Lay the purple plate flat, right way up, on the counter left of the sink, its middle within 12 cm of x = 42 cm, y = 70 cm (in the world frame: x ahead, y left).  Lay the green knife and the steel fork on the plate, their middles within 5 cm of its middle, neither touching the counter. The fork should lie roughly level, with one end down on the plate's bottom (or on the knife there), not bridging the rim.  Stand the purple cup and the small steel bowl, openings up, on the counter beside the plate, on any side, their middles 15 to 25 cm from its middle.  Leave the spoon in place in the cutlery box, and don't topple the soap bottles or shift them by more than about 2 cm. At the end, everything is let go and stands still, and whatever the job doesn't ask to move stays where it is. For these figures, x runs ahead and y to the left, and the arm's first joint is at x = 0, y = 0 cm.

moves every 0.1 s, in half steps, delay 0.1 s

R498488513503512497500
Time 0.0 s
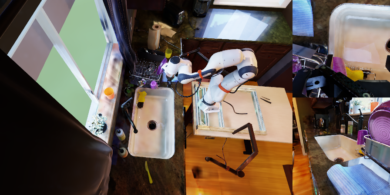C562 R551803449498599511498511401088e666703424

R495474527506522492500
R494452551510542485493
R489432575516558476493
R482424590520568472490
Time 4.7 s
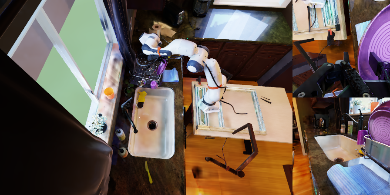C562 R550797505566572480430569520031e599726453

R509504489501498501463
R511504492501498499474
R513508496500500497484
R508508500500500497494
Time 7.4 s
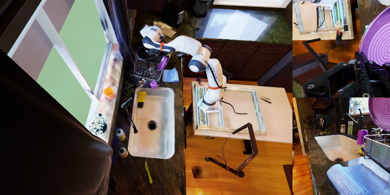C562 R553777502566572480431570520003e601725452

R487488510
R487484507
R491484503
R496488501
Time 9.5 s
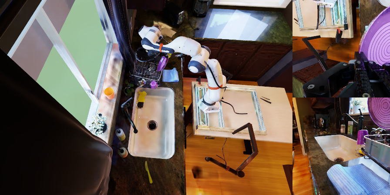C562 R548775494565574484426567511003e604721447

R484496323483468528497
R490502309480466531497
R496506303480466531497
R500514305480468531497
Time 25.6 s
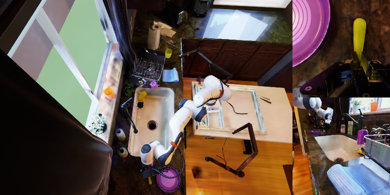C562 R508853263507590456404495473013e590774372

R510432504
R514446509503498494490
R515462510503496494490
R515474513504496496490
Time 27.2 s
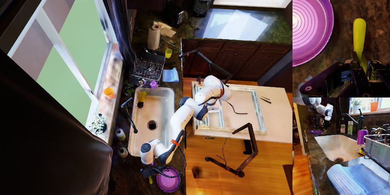C562 R509845264509590458404497472013e590769373

R499496493
R499496493
R500498494
R500498494
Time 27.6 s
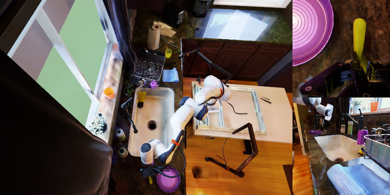C562 R509844264509590458404497472013e590769373

R499500496
R499500496
hold
hold
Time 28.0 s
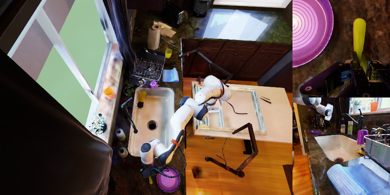C562 R509844263509590457404497472013e590769373

hold
hold
hold
R519496490497498500490
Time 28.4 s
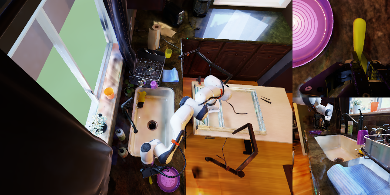C562 R509844263509590457404497472013e591768373

R537488481496494499490
R577484464492488497490
R607478455487484496490
R632482450487482496490
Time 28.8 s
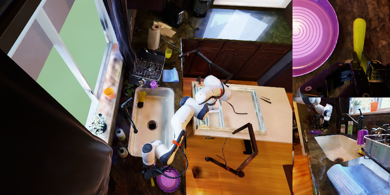C562 R516843257512587452405496468013e592764373

R645488451489480494490
R634498463492482497490
R615506469493484498490
R581522483496488499490
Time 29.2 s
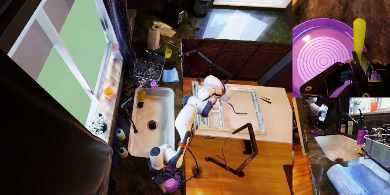C562 R537842248520583447409496459013e595757373

R554534492497492500490
R525542500
R510546504
R501532501
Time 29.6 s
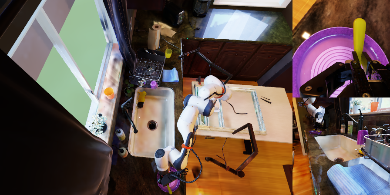C562 R544847247522582447410496456013e596755373

R496518499
R493508496
R492502494
R492502494
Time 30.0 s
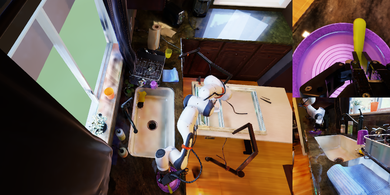C562 R544849247522582447410495456013e595756373

R493502496
R493502496
R493502496
R493502496
R493502496
R494502497
R497502497
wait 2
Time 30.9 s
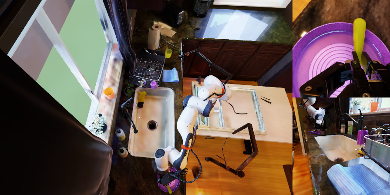C562 R543850247521582446410495457013e595756372

hold
hold
hold
hold
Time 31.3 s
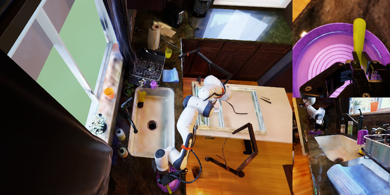C562 R543850246521582446410495456013e595757372

hold
R501500504501500499520
R501498504501500499520
R501498504501500499520
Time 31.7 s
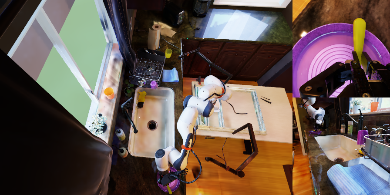C562 R543850246521582447410495456022e595757372

R501496504501500499511
R501474507
R503454511
R502420528
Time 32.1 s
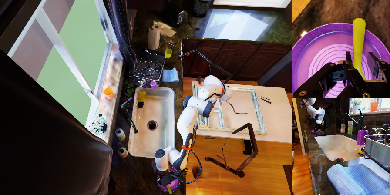C562 R543849246521582447410495456034e596755373

R505392548503500500500
R503388598507496504500
R503394641511492506500
R506418684515490510500
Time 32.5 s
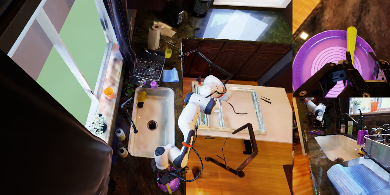C562 R540834251520582446411493455034e597746378

R509440708517486512500
R516454721518486513500
R522462724518484516500
R525462721518484516500
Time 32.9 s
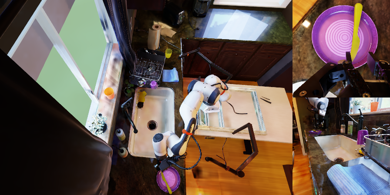C562 R536825278518586453414490450034e602729391

R526460720518484516500
R526460717518484516500
R525458715517484517500
R522460713517484517500
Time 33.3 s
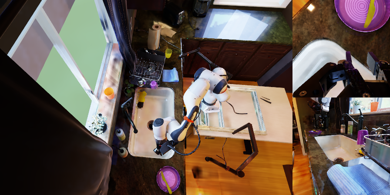C562 R534819306515591460419488443034e611716403

R522460710517484517500
R522462707517482517500
R521464705517482517500
R519468704517482517500
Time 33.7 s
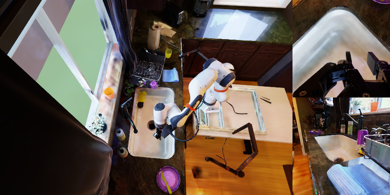C562 R532812334511594467424486436034e623708412

R519472704518482519500
R518474705519482520500
R518478705522482520500
R518480705522480520500
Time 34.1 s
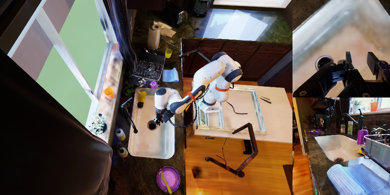C562 R531806362505596472430483431034e635704418

R519482704522480520500
R518484703522480520500
R517486701522480517500
R518488700522480517500
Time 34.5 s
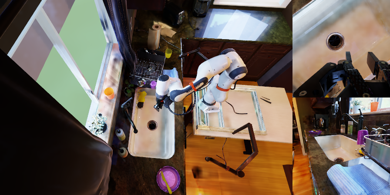C562 R529802391498598478437482425034e644702423

R517490698522480517500
R517492695524480519500
R512492694524480519500
R510494691524480519500
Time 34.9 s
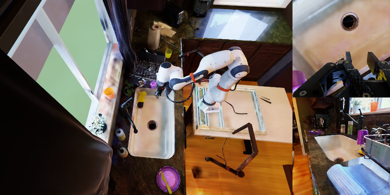C562 R529800420492598485444482419034e650701426

R507496691525480520500
R504500691525478520500
R505502690525478520500
R504504688525478520506
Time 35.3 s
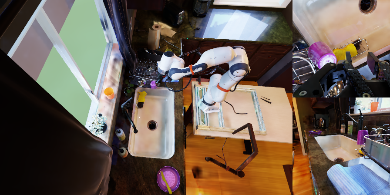C562 R528797452482598491453484413034e653701429

R501506688524478519506
R498510688525478517505
R496512688527478516500
R488512689527480516500
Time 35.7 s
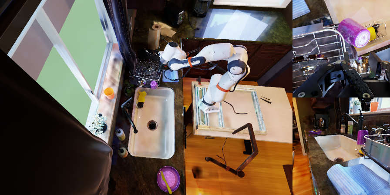C562 R529797477474596497461486409039e651702431

R484512688524480516500
R481514688521480516500
R480514689522480515500
R479514693524480516500
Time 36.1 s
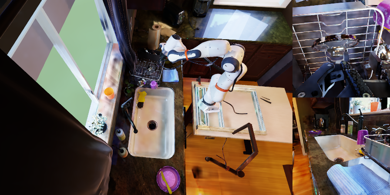C562 R529798504465594502469490405040e644703436

R477516695525480515500
R477516689524480513505
R479518685522480512505
R479518662520482509500
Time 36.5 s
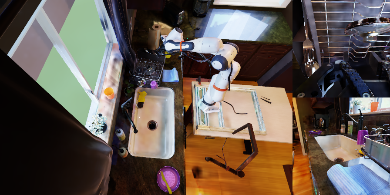C562 R528798534454589507478496402045e631706442

R484520641517484506500
R484520607514486503500
R487518582510488502500
R489516549507492499500
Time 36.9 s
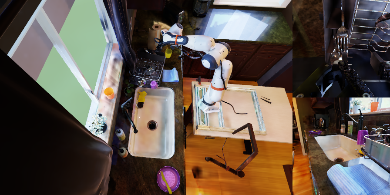C562 R527799549451587510482501402045e622710447

R493512527504494499500
R494512511503496497500
R497510506
R500512503
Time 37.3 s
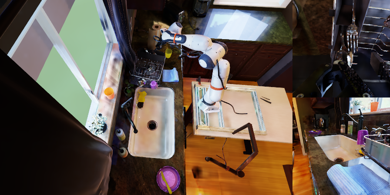C562 R526799551451586510483502401045e619712449

R501512504
R503512503
R504510504
R503506503
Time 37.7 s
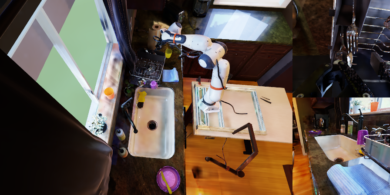C562 R525800552451587510485502401045e619712449

hold
hold
hold
hold
hold
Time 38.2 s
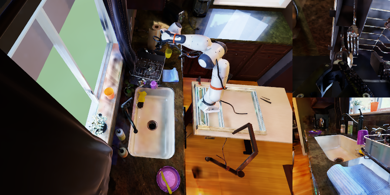C562 R525801552451587510485503401045e619712450

hold
R494518503500502500500
R486538505499506501500
R480550508499506501500
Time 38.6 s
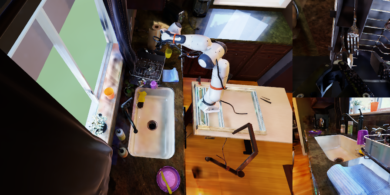C562 R525802552452587510485503401045e618713450

R474558511497508503500
R470554512499506504500
R469546514499506504500
R467540515500504506500
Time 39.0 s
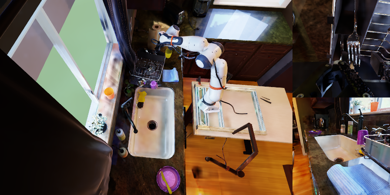C562 R523811552453588509483502401045e614716452

R467536515500504506500
R473524512500502506500
R481512510
R487502510503502506500
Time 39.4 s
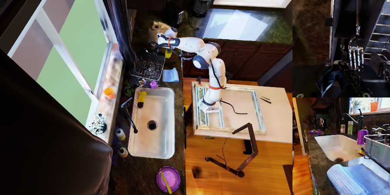C562 R520815553454588509483501401045e611718454

R490496507501502507500
R491496506501502507460
R491498503500502506460
R494498503501502504460
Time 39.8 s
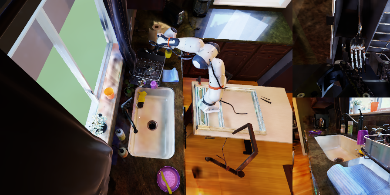C562 R519815554452587510482501402029e611718454

R496500501500500503469
R497502500501500501474
R499502501500500500474
R500502500500500500474
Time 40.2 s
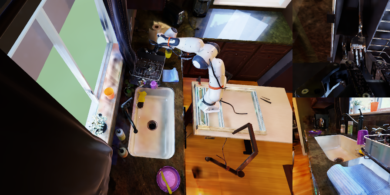C562 R519814554451587510482502402026e610718454

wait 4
R497484500
R497466500
R494434500
R493406498
R496382493
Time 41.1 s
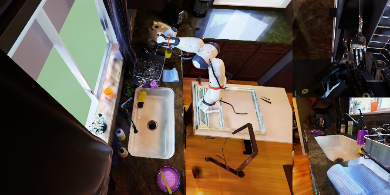C562 R517810555450586512482503402026e611718454

R502368490
R507374487496502496490
R510386487494502494490
R512412486496502493490
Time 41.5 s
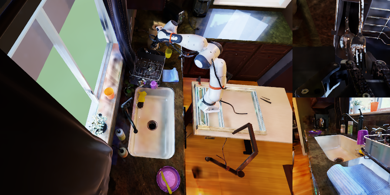C562 R514792556448585512483503402026e614716453

R512434486496502493490
R514460486496502493490
R517478486494502491490
R519490488494502491490
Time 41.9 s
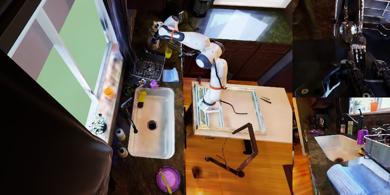C562 R513785555448585511483502401026e616714452

R519492488496502490490
R519492490497504491490
R519492490497504491490
R514490489497502494490
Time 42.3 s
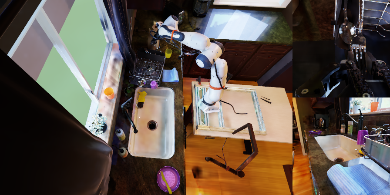C562 R515785555450586511482502402026e616714452

R510490490
R507492493
R504496496
hold
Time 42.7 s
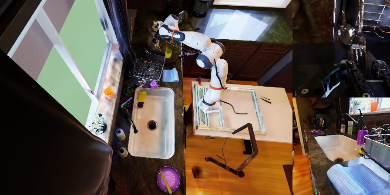C562 R516783554451587510482502402026e617714451

R501504499
R500506500
R500506500
R500506500
R500504500
hold
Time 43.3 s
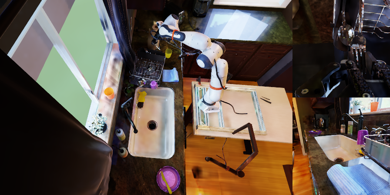C562 R516784554452587510482501402026e617714451

hold
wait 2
R499500482500502500490
R501500460499504499490
R504500424496508496490
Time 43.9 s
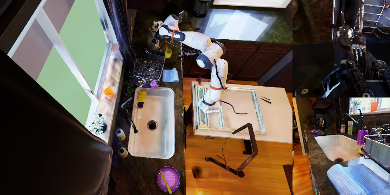C562 R516784552452587509482501402026e618713449

R507496393494512494490
R514494359493514493490
R520492333492516491490
R524492318490518493490
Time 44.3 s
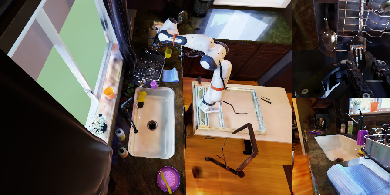C562 R515785536458590509477499403026e624709444

R527494312490518493490
R528494311490518493490
R528494314490520493490
R527494318490520493490
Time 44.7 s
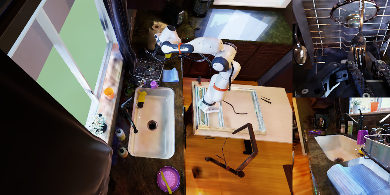C562 R517785507466594508468496405026e637704436

R527496321490520493490
R528498322489520491490
R530500324487520490490
R531502325487520487490
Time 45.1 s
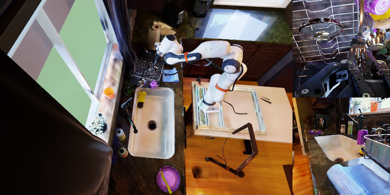C562 R519786479470595505460493409026e647702432

R531502328487520487490
R531504331490520487490
R528506334490522487490
R528510334490522487490
